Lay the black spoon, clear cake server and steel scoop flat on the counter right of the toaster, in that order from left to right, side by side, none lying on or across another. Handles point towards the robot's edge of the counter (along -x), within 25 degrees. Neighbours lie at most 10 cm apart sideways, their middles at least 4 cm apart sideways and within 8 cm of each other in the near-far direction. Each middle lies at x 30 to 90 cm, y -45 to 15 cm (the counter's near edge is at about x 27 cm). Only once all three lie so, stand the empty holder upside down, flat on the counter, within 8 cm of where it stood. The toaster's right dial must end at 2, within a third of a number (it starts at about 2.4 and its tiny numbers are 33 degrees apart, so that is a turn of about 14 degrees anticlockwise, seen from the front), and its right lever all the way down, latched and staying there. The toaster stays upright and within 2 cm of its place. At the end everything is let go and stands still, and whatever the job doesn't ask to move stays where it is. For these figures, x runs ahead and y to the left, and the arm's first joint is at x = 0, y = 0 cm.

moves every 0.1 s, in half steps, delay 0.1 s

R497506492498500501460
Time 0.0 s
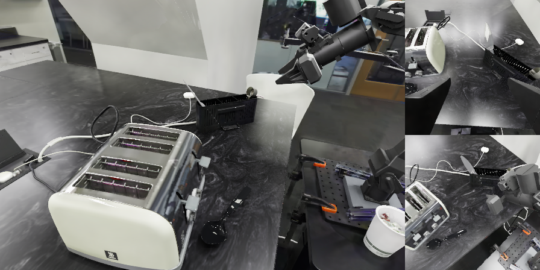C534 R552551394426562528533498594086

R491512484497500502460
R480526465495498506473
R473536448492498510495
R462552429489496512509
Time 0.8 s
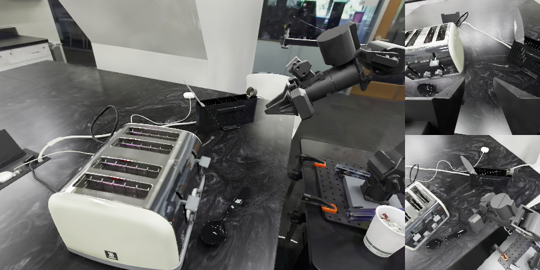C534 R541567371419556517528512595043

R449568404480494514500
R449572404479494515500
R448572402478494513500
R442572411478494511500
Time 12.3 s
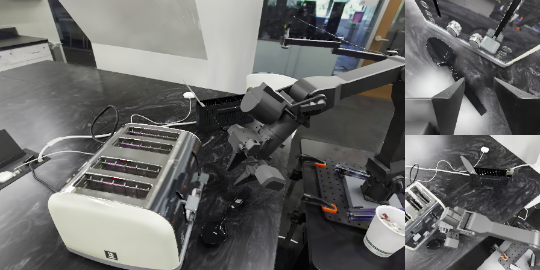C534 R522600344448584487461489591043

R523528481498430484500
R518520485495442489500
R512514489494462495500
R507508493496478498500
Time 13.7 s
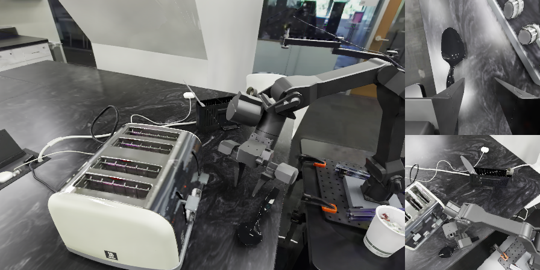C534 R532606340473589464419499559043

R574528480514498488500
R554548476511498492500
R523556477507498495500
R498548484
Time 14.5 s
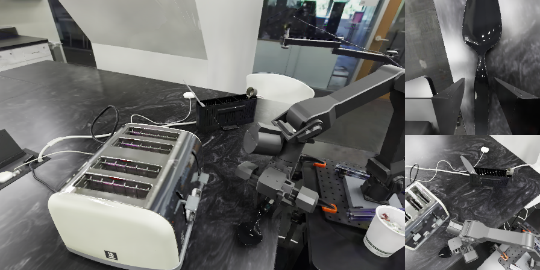C534 R544618334480594472418499557043

hold
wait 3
R498500501500500500494
R499498498498500501494
R500498500498500501488
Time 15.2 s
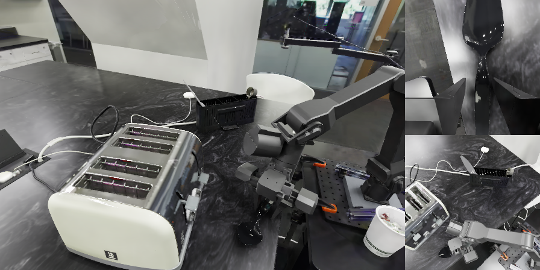C534 R544619334480594472418499557037

R500500500500500500488
R500500500500500500488
R500498500500500500488
R504490499500500500488
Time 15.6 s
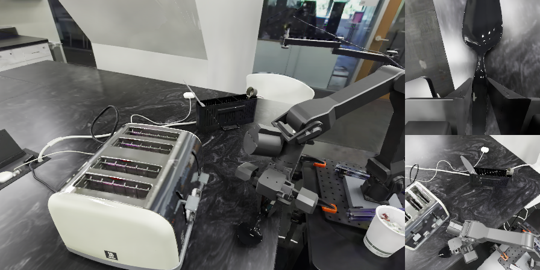C534 R544619334479594472418499557020

R509480499500500500490
R516462508500514497491
R518448515500528497494
R508456536502556496494
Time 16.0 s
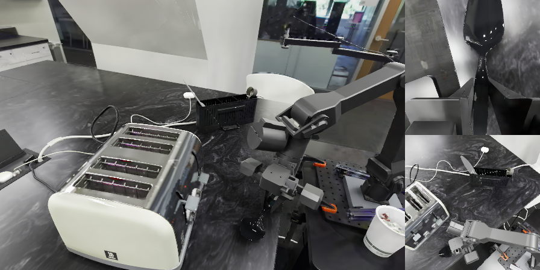C534 R546613334479594473421500562016

R496472554504578495504
R485490569502592496500
R478496577500596500500
R475502589498596501500
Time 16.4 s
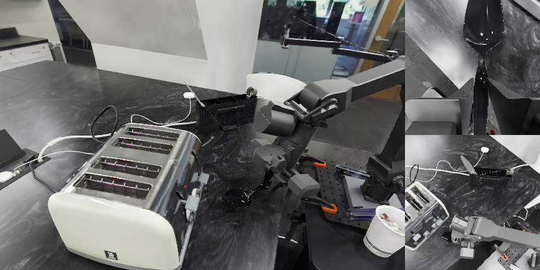C534 R544608345471595489464499593016

R474502599498594504500
R461512591499578508500
R454524577500562507500
R449538543500532503500
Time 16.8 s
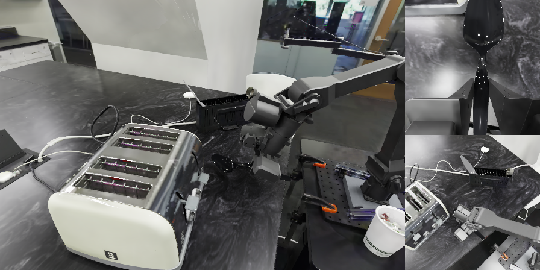C534 R536610363467594508523500597016

R454544518500510500500
R472538505
R488526501
R498514501
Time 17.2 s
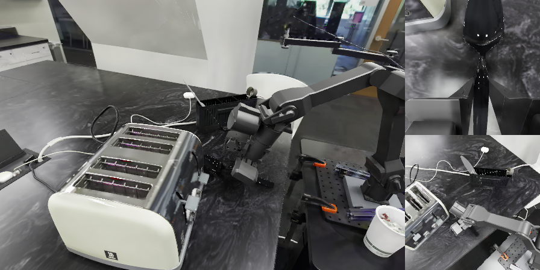C534 R529618367467594511532500595016

R500508500
hold
hold
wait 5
R501500502500500500540
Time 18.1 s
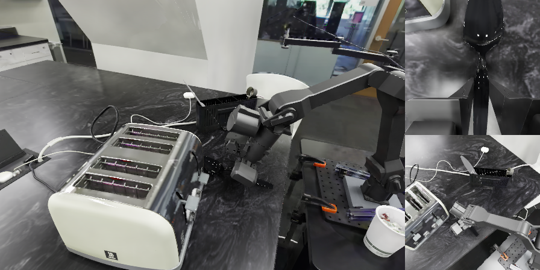C534 R529619367467594511532500595016

R502500499500500500540
R500488500500500500540
R499476498498500501530
R496448508500500503514
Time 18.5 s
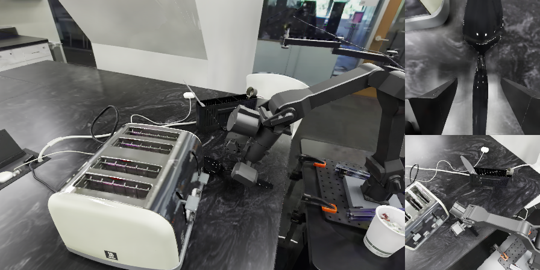C534 R529618367468594511532499595070

R498430514498500504505
R484424553498496514500
R473434587497492520500
R465442610498490526500
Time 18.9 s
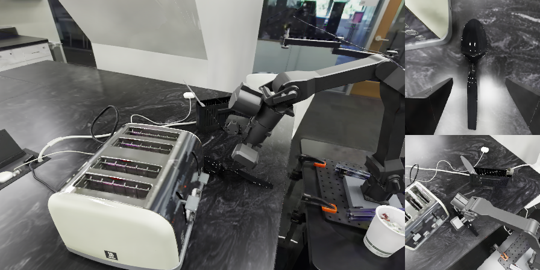C534 R527606373463592509530503595080

R463442614501490529500
R463444614505486531500
R463444614507484531500
R462444613515482531500
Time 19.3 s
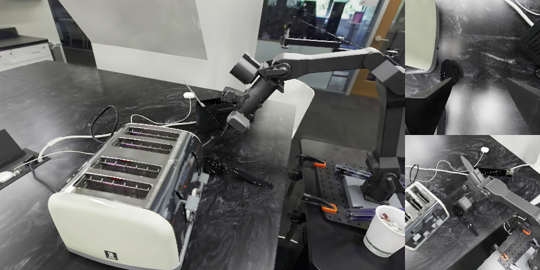C534 R519595396444583506522508597080

R461442615520480532500
R464444609522482531500
R466446605524482530500
R471454587522484524500
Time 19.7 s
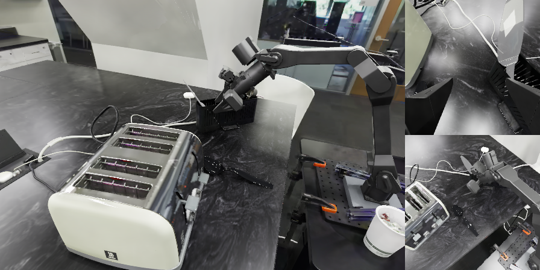C534 R512585419427568507509499600080

R476460571521488519500
R485474545516492513500
R491482529510496508500
R495490511
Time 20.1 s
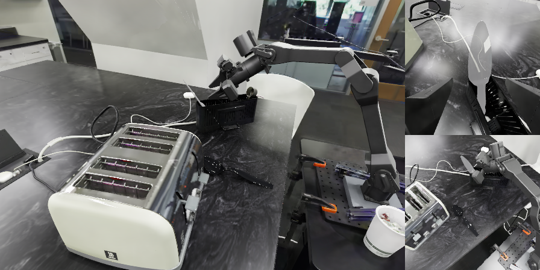C534 R508580432419558509502488599080

R500494503
hold
hold
R498494497
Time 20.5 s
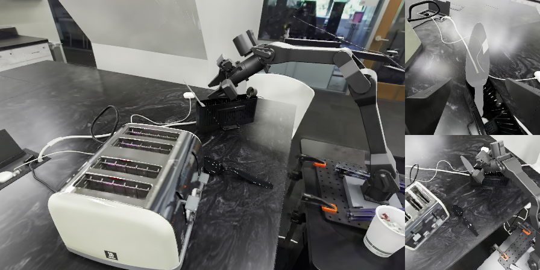C534 R507580433419558509502487599080

R499494498
hold
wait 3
R491502501
R484510502498498501500
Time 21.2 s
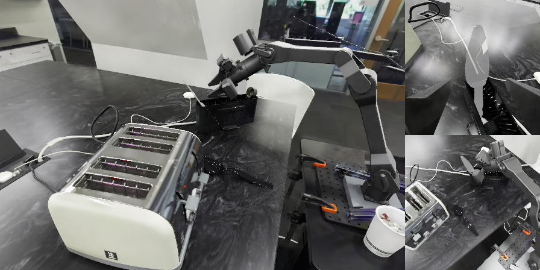C534 R507579433419557509501487599080

R467524506497496502500
R451534507
R449534504498496501500
R455528502
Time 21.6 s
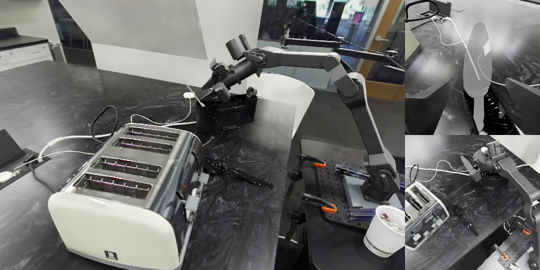C534 R500584434418557506499488599080

R469520505498498501500
R478514503
R490512502
R494504499
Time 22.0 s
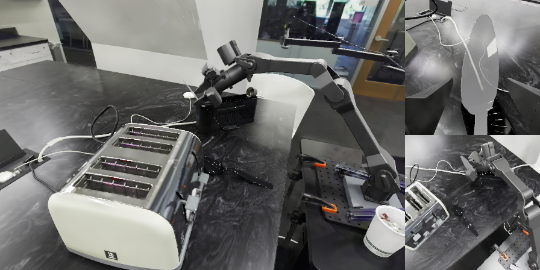C534 R494588434417556505498488599080

hold
hold
R501504502
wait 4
R500502500500500500495
R499500498498500501495
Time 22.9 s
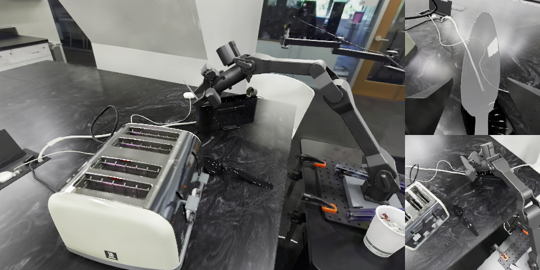C534 R494588434417556505498488599078

R500500500500500500490
R500498500500500500490
R500496500500500500490
R500498500500500500490
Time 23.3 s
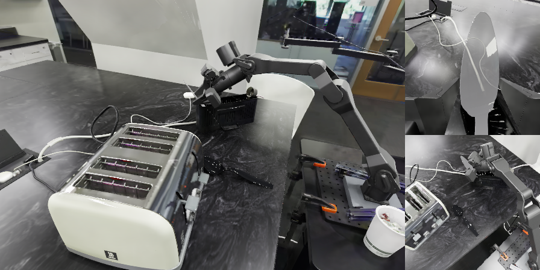C534 R494588434417556505498489599061

R501500502500500500490
R499502498500500500490
R500492500500500500495
R500482500500500500490
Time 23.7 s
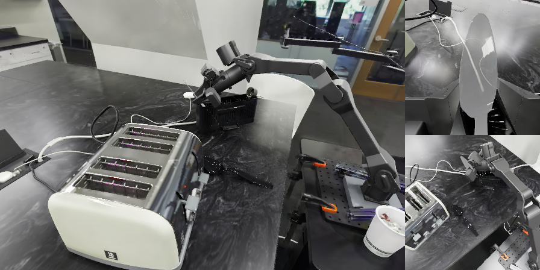C534 R494588434417556505498489599048

R500448500504502509490
R500426500506502515495
R500398500508504526490
R499378498511504534495
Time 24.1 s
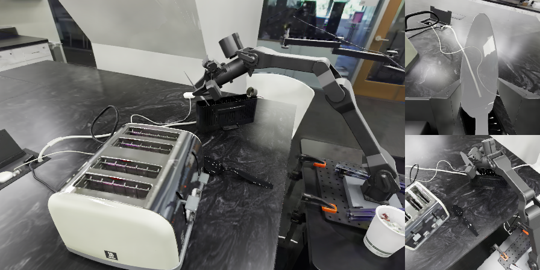C534 R493578434414550507500486599045

R508372490507506531495
R514374485504506527495
R543446453484510494505
R568514423465512464500
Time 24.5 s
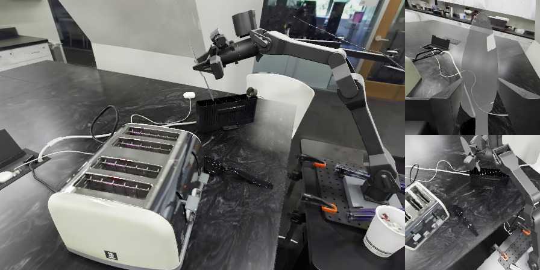C534 R495554432407534513507483598045

R582560411458514444500
R582570411460516440500
R575572415467516443500
R568582420471514442500
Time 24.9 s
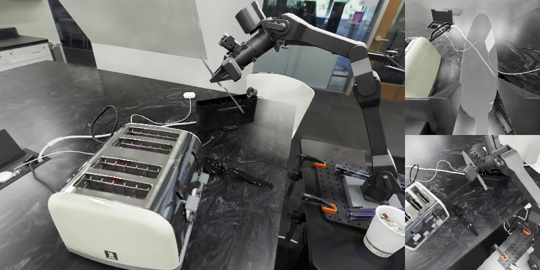C534 R510564415427568508516505599045

R558594423478512445500
R551602427482510444500
R544610435488508445500
R539612438492506447500
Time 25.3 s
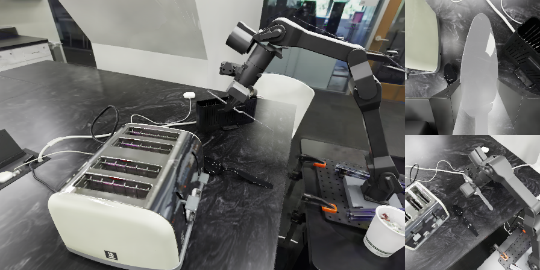C534 R523583399459591501526511596045

R535612441496504449500
R534610444497502451500
R524598461499502464500
R516588474501502477500
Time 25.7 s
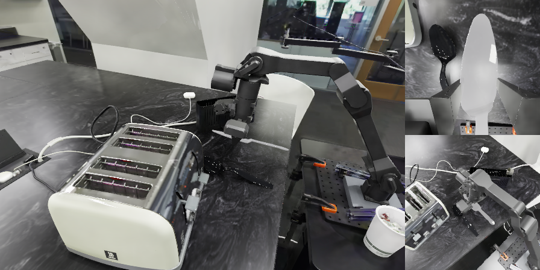C534 R531605387492600499531504595045

R508568490503502490500
R501554494
R497532500
R498520501
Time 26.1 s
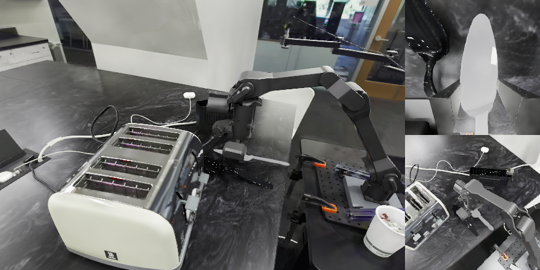C534 R532618384500600499532501595045

R498508501
hold
hold
hold
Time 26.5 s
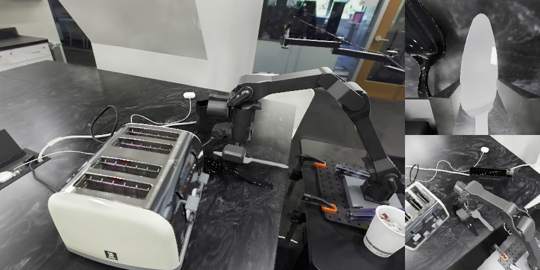C534 R532620385500600499532501595045

hold
R500498500500500500517
R500498500500500500517
R500486500500500500510
R502476499
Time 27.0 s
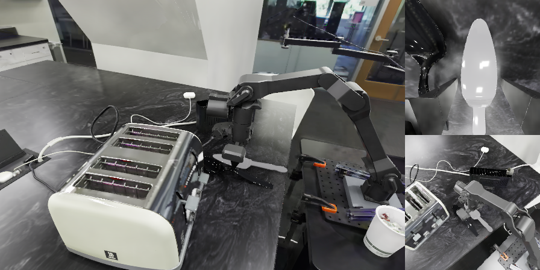C534 R532619385499600500532501595063

R503450505501502504500
R506428513503504508500
R521430547511514526500
R534446576518524543500
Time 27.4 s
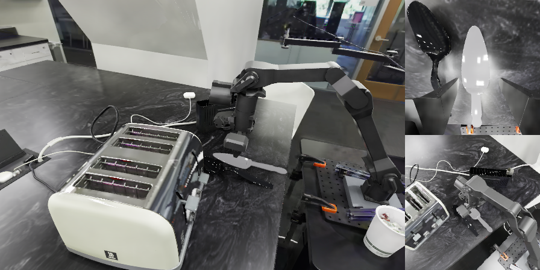C534 R533609387494600501534501594061

R546460604528536556500
R550460616533542565500
R554458621536544568500
R555458620536542565500
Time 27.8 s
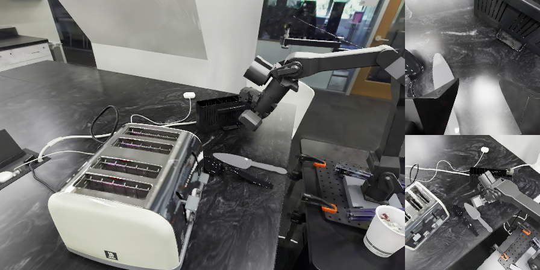C534 R541600408460588526556501583061

R557458619538542564500
R558458618539544563500
R553462607536540555500
R548462596535536549500
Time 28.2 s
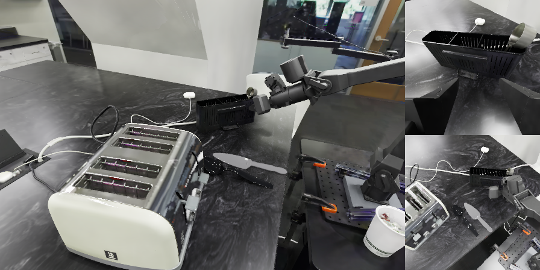C534 R551591433441553561576511564061

R539470576529528538500
R533476560525522532500
R520488539515514521500
R514492524509510513500
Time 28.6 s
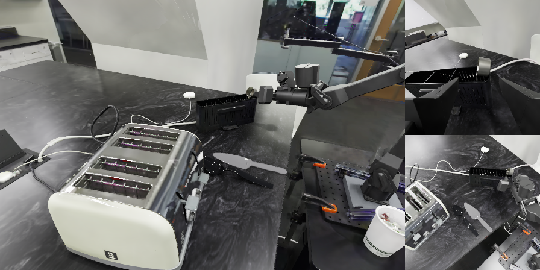C534 R558584449444524579583520552061

R505498511503504505500
R502502503
hold
hold
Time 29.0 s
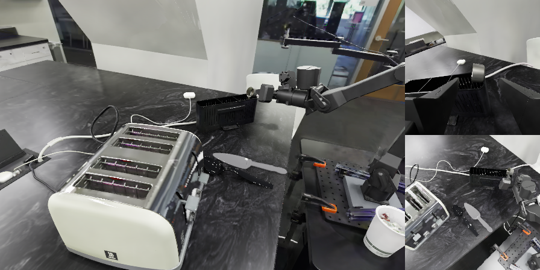C534 R559583451446519582584522550061

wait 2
R492506510500502500495
R487506519500504500495
R472510537500506503490
R462512551500506503500
